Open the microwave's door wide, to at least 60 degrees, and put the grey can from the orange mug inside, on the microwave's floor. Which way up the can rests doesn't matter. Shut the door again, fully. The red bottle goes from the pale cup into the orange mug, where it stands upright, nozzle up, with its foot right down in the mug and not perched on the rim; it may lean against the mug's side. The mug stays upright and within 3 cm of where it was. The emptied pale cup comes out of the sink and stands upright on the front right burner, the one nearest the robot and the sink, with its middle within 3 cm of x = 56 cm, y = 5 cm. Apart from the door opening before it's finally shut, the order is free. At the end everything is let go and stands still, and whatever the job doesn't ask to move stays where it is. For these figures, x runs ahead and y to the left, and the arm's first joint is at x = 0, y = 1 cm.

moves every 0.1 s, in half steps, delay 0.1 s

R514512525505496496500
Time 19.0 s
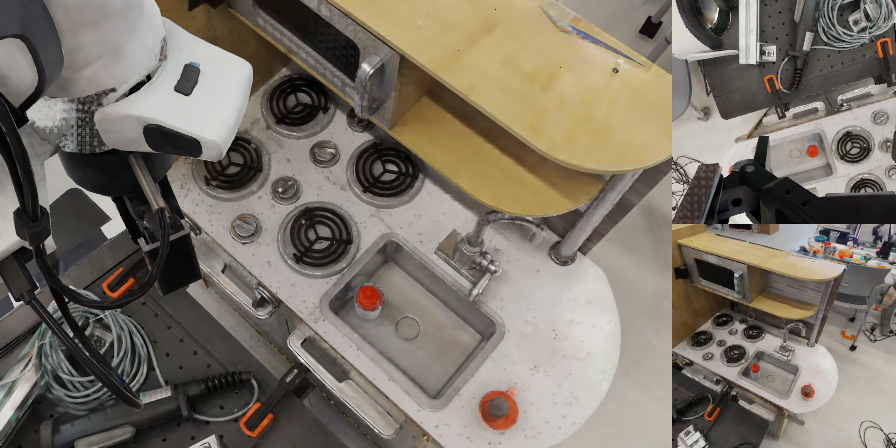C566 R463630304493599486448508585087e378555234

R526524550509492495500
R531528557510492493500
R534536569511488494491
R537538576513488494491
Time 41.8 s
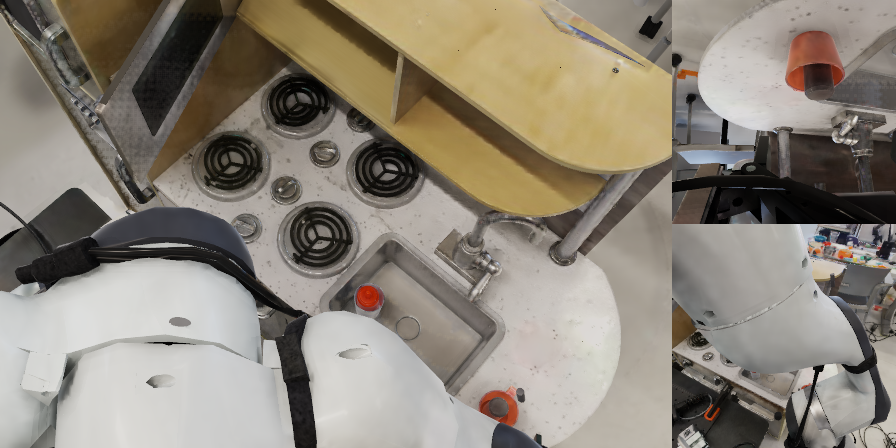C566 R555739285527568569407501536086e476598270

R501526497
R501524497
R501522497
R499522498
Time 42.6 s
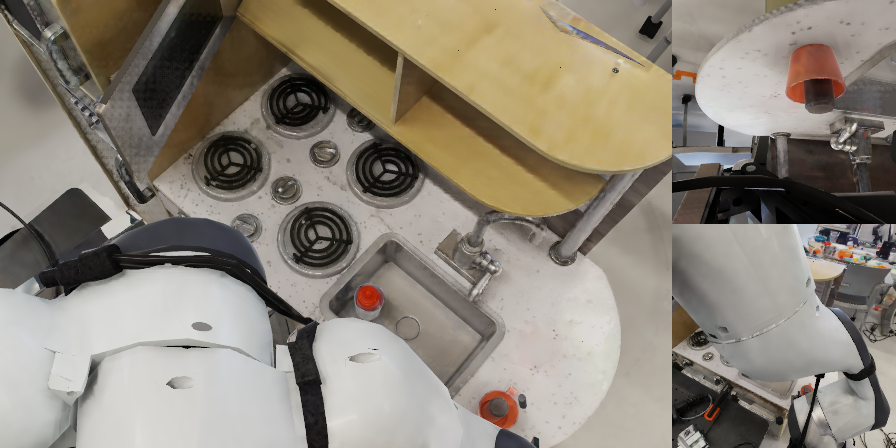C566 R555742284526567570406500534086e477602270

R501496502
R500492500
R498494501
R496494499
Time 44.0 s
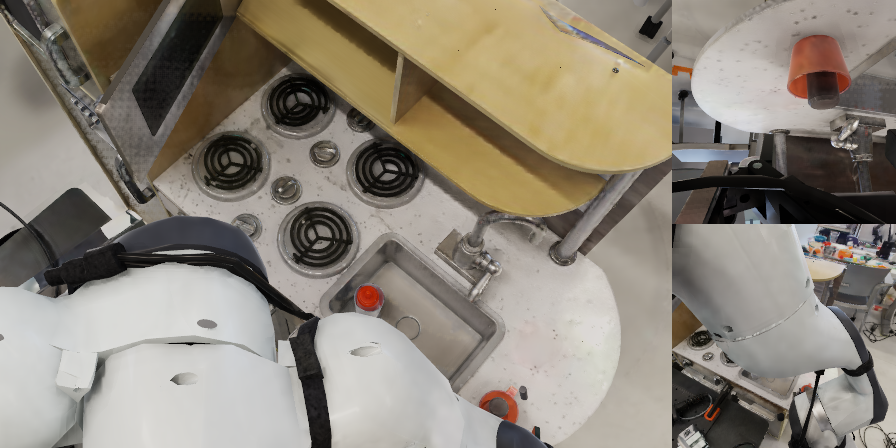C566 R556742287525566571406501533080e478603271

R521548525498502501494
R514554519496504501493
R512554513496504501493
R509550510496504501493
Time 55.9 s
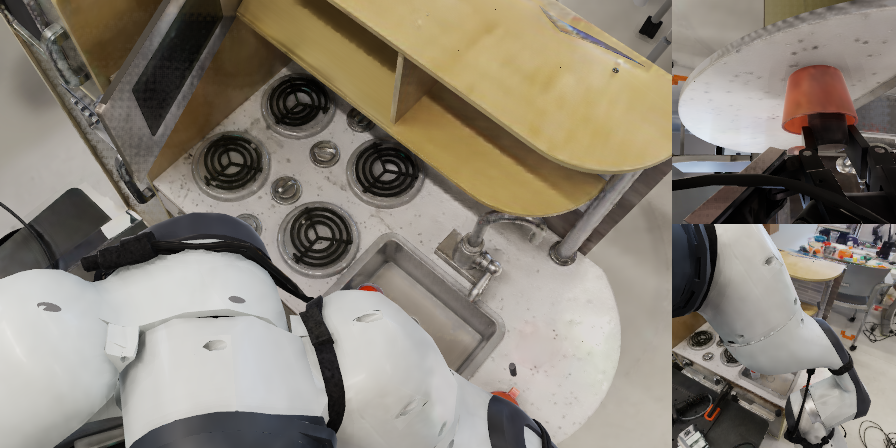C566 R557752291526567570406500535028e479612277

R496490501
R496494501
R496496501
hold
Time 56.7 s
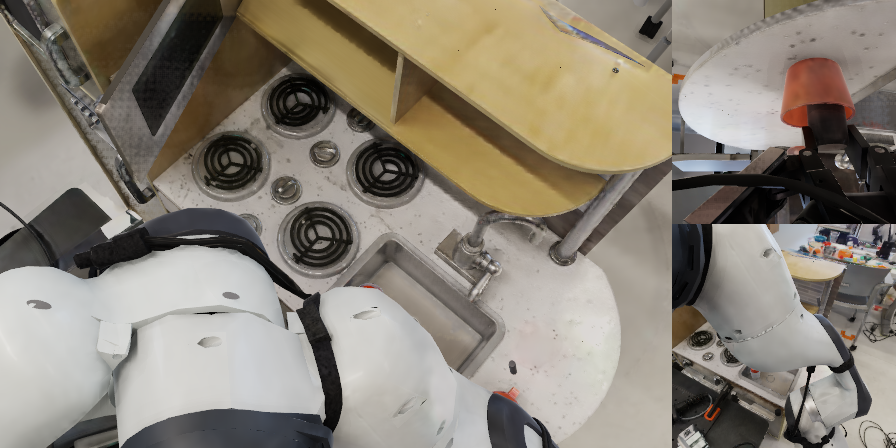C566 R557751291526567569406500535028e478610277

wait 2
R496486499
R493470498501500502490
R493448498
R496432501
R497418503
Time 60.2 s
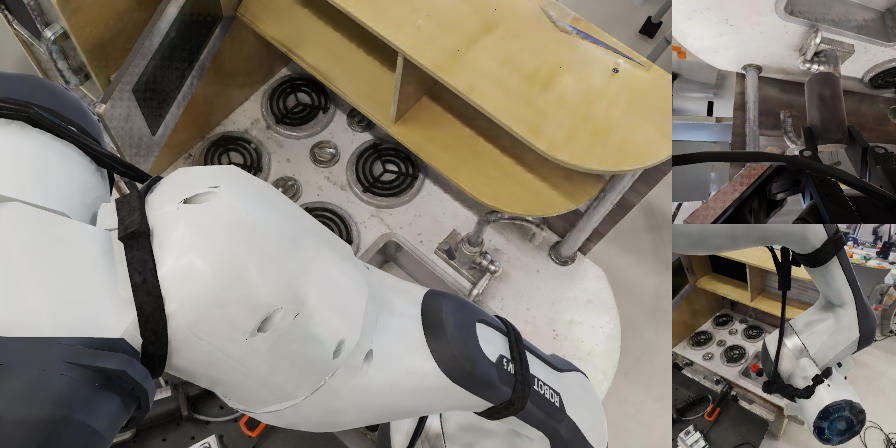C566 R548709305524566571406499533028e458576280

R432448545
R434452548
R433454553501502497490
R428452563
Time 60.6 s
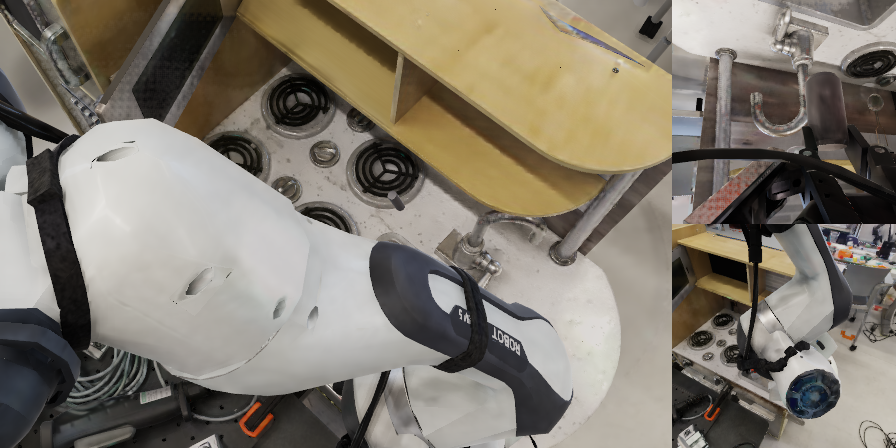C566 R540704313522567571405498530028e451570280

R439458551
R437454553501504496490
R435452554503504495490
R431450562503504495490
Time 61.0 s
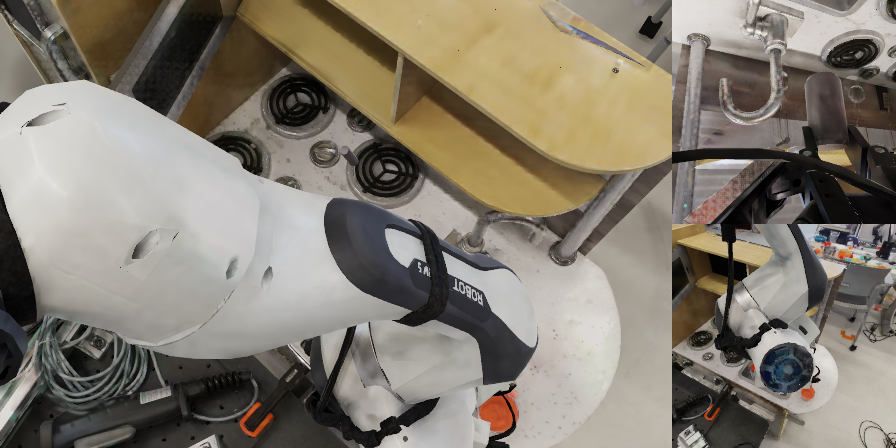C566 R533700323520567572404498528028e446566280

R442456548503506495490
R440456548503504495490
R437454552503504495490
R432452557503504495490
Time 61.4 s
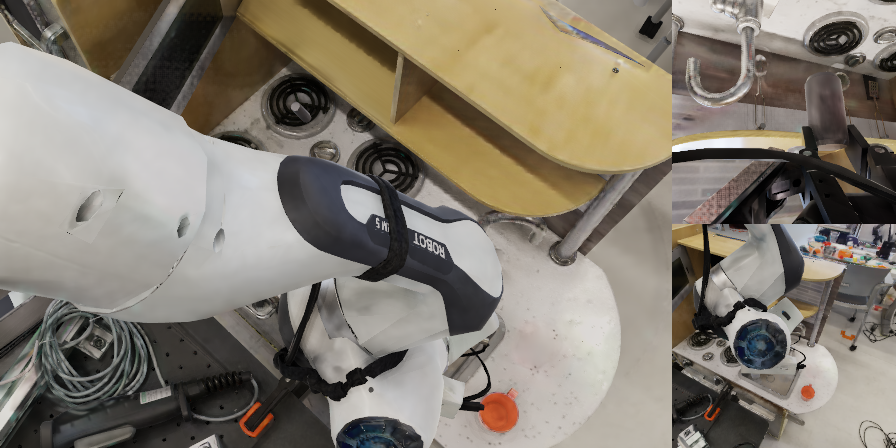C566 R526697332519566573404498527028e441563280

R441458544501504496490
R437456545501504496490
R435454548501504496490
R430452556503504495490
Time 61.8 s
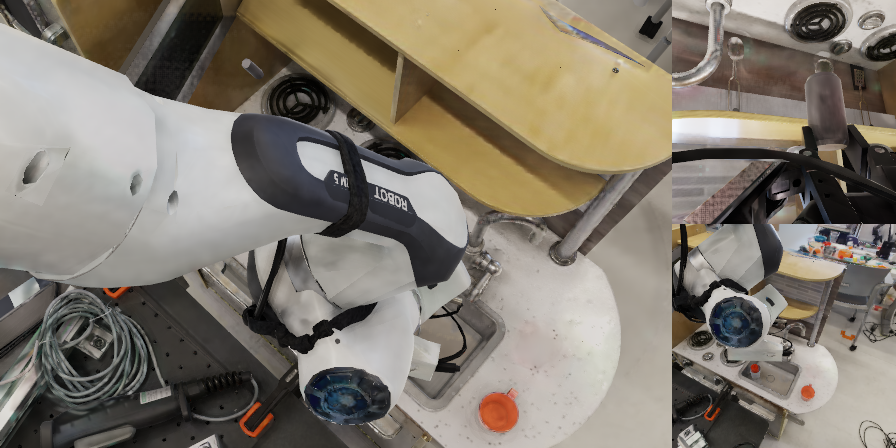C566 R519693342519565574403498526028e436560280

R440458542501504496490
R438458543
R437458545501504496490
R433456553
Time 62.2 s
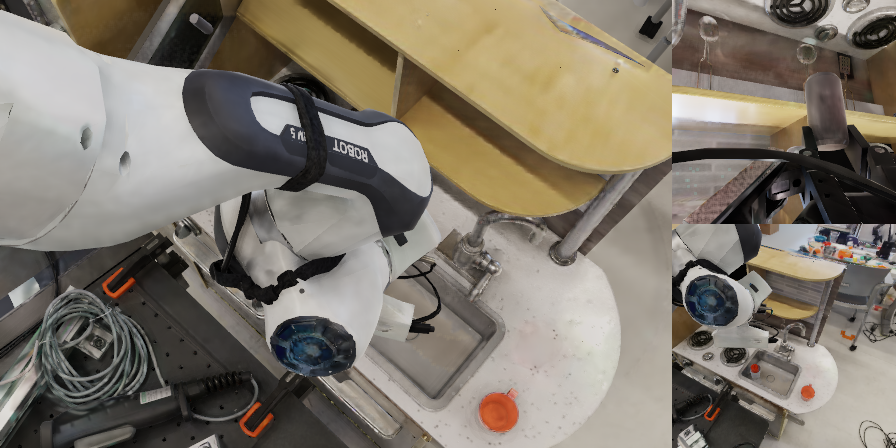C566 R512689351518564574403499525028e432559280

R441462540
R445466545
R451470551501506496490
R453470563503506495490
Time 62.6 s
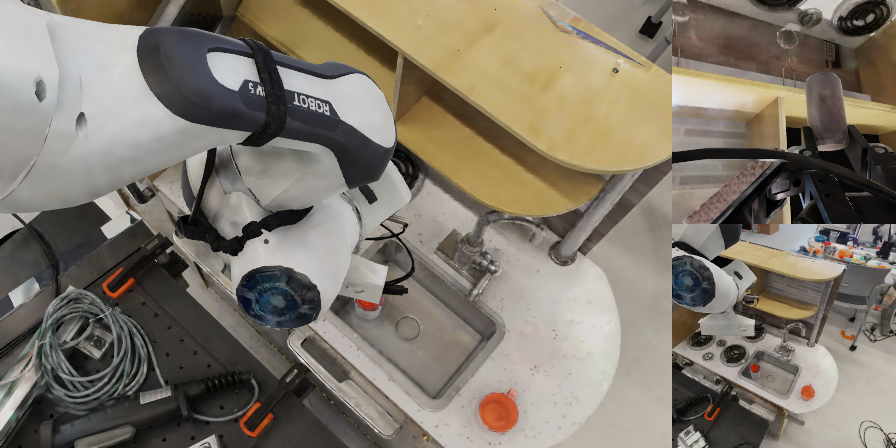C566 R505686361518563575403498525028e428557281

R464474551501504496490
R473482559500506494490
R483490564498508494490
R485498578498508494490
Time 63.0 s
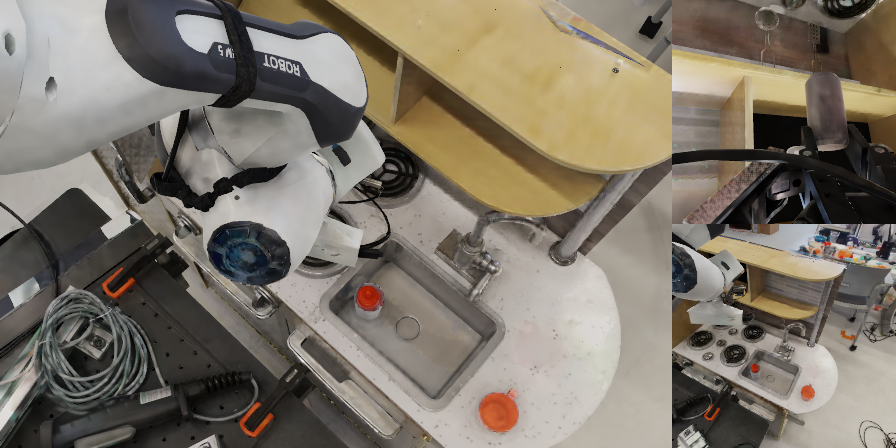C566 R500683371519561577403497526028e426558283

R488508562496506495490
R495518569494506495490
R502524573494508494490
R504524578494508494490
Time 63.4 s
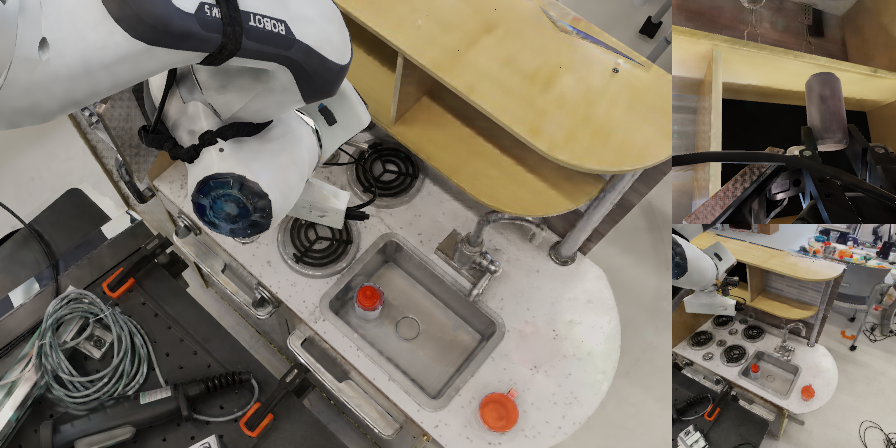C566 R498682382520560577404497527028e426560288

R510530585494506495490
R515534588494506495490
R517530560494506495490
R520532557495506497490
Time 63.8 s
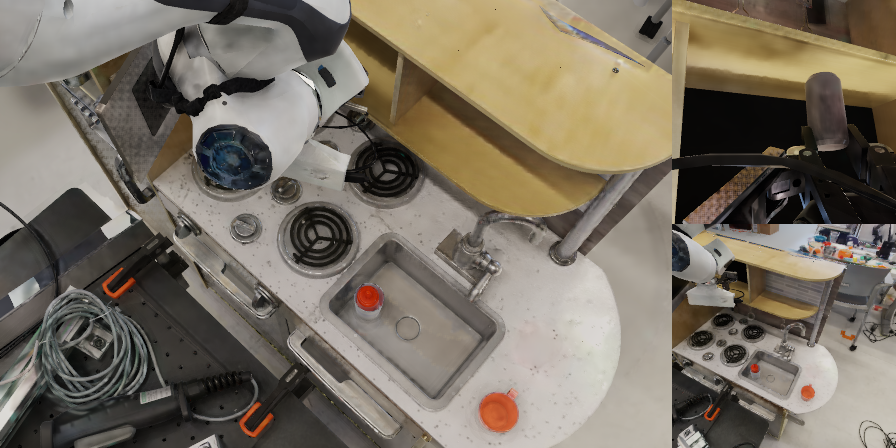C566 R499684395522560577404499528028e428565296

R523530558495506497490
R519530555496508499490
R516534550494508500490
R510536537494508502490
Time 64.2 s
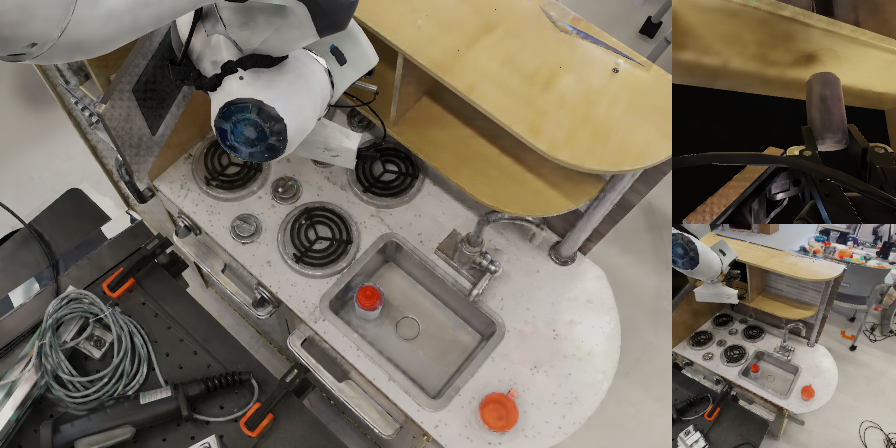C566 R502688404522560577404500528028e430570302

R507536527496508501490
R504526513496508501490e498522526
R502516506496506501490e495512516
R498506501496506501490
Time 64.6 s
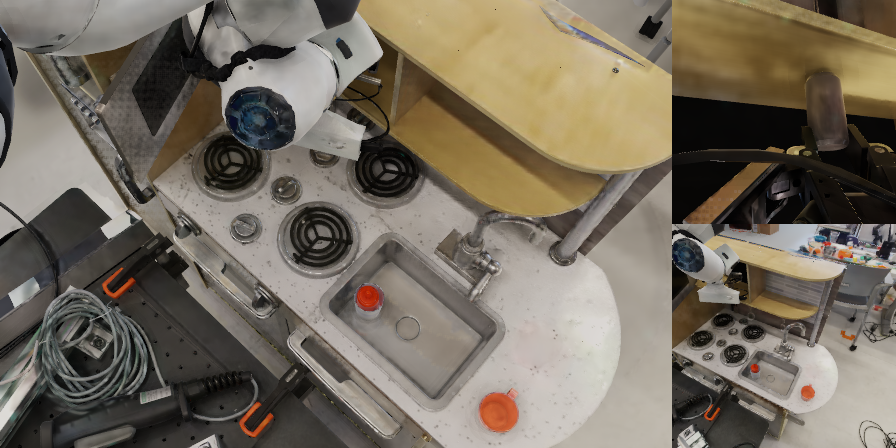C566 R504692408522561576404500528028e432575307

R495504497496506501490
R496504495497506499527
R498504494497506499527
R498504494497504499527
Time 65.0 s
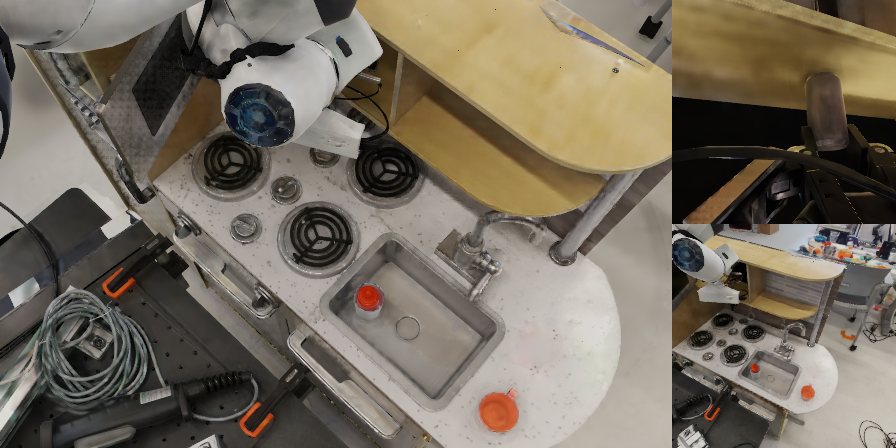C566 R504692408523561576404499529030e431575308

R499504496497502499522
R499502498497502499509
hold
hold
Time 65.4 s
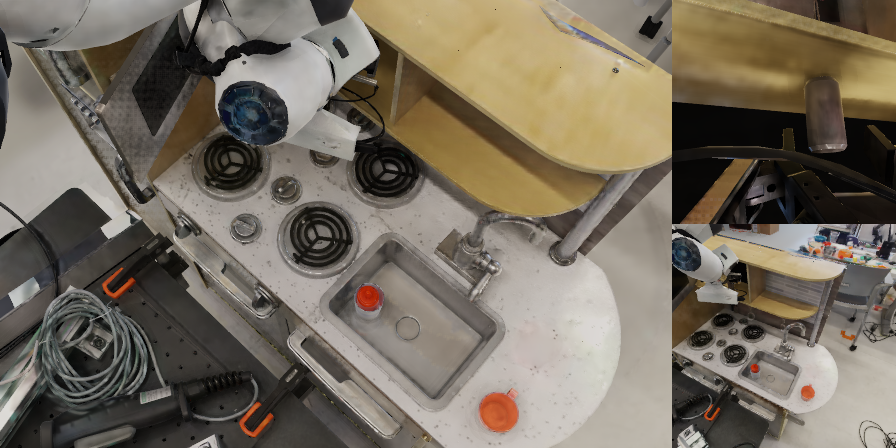C566 R503693408524562575405499531054e431575308

hold
hold
hold
hold
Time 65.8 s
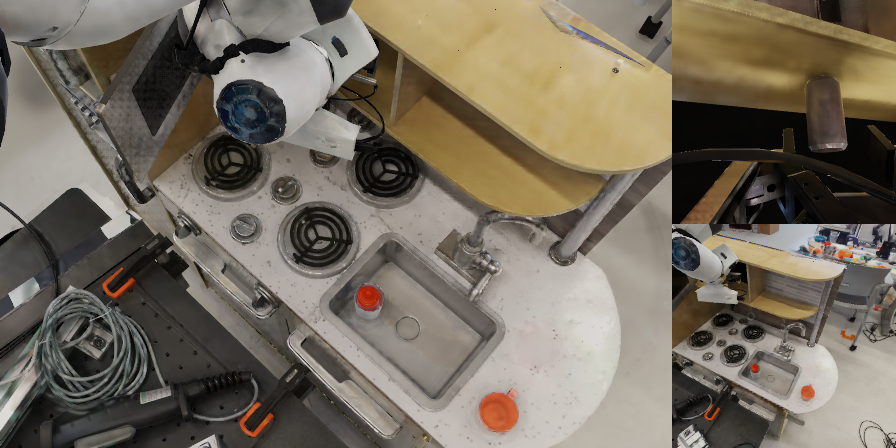C566 R504693408525562575405500531054e431575308

hold
R495490485
R491478471
R482458449
R473438427
R468424414
R464416406
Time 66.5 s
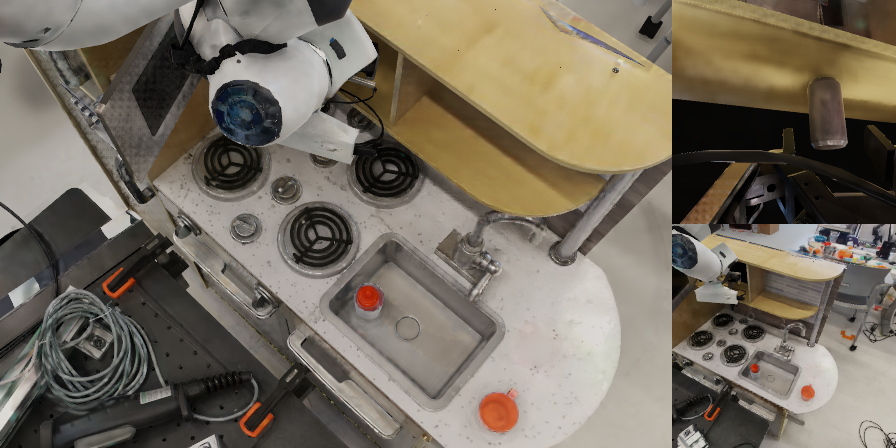C566 R503690403526563574405501532054e429572305

R468432424
R470452445
R473472462503494501500
R477486474501494502500
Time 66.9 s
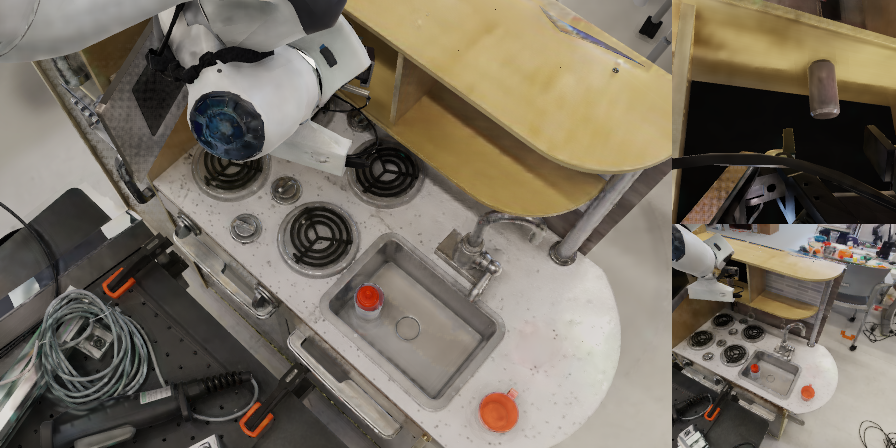C566 R501683397527562574406501533054e427566298

R481492481501494502500
R488494489
R492494496
R497496499
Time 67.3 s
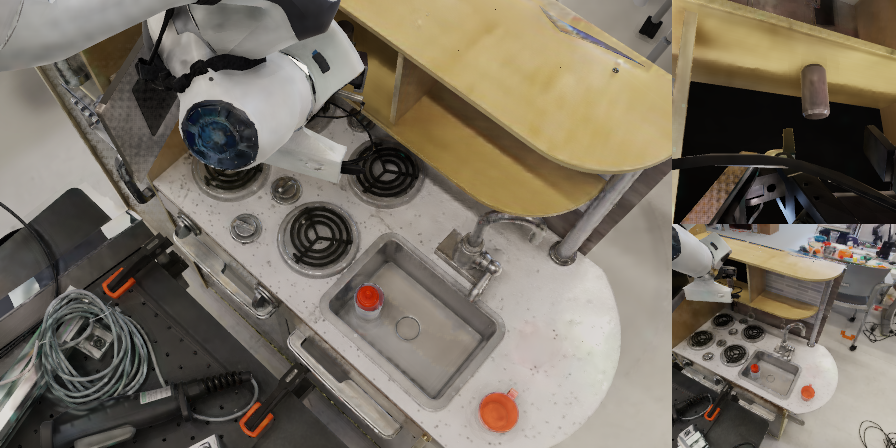C566 R499682394525562574405502531054e426563295

hold
hold
hold
hold
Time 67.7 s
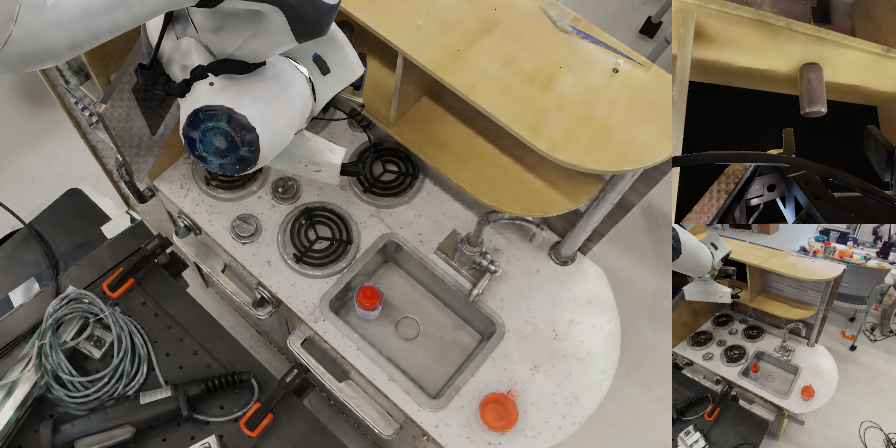C566 R499681393524562575405500530054e426563295

hold
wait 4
R489486497496488499493
R476474491491478499493
R459456484487466498483
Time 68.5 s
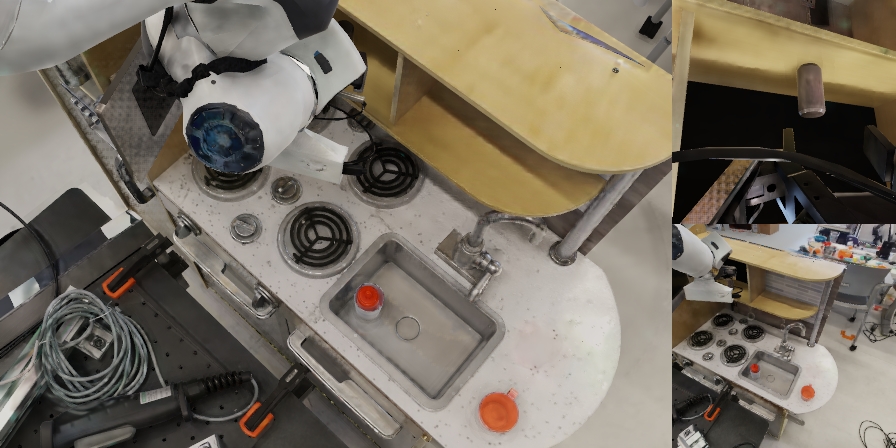C566 R498681394522563575404501527051e426562294

R445442473483460499489
R437432467483456499480
R434430462483454499490
R432432459483454499481
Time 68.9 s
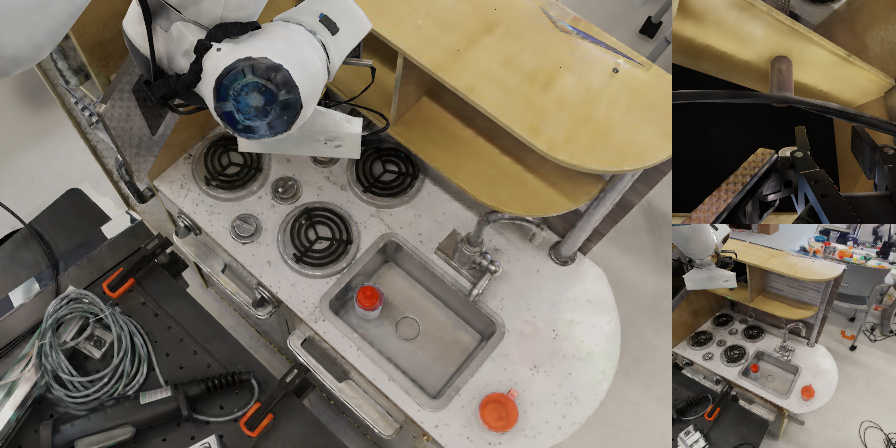C566 R492674392506570571400503505033e423559288

R432436459481454500489
R436438457481454500480
R439438461481454500489
R434440464483454499483
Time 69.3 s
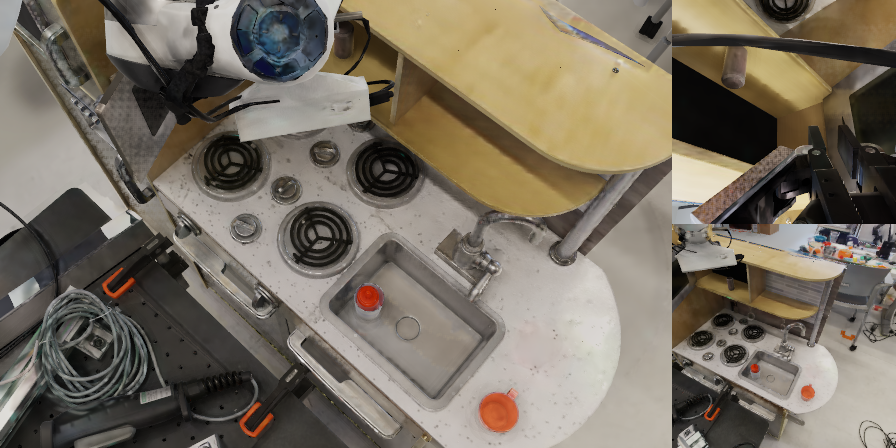C566 R482664388488578561402503478013e419554278

R428444470485454499492
R448460481491468499493
R441472492493474498500
R429482500494474495500
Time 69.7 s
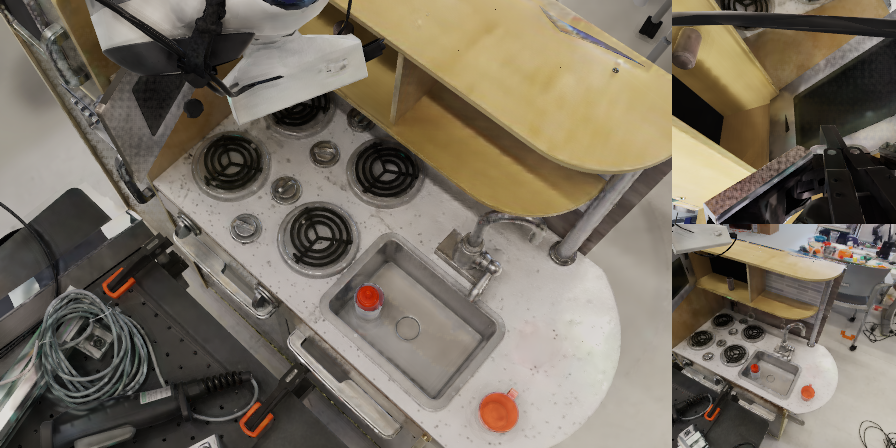C566 R472657383476583550410500457001e416552272

R411486505494472494500
R428486506496480495498
R424484505496480495498
R421484502496478495498
